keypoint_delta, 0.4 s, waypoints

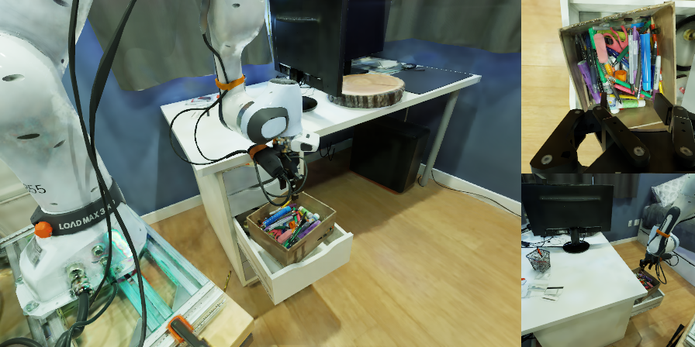R 44 509 627, 2 100 2, -48 -1 88, 62. Camera 432, -5 57 82, 100 9 0

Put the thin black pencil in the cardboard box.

R491421475507500472482501518
